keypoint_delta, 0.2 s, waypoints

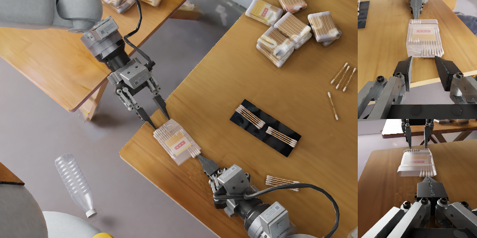R 46 969 311, -59 30 75, 79 0 62, 2. L -42 966 397, 56 49 -67, -77 0 -64, 36. Camera 974, 0 92 38, 100 0 0

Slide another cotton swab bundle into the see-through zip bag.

R490498513505500504498500498 L500500500503500503497500497
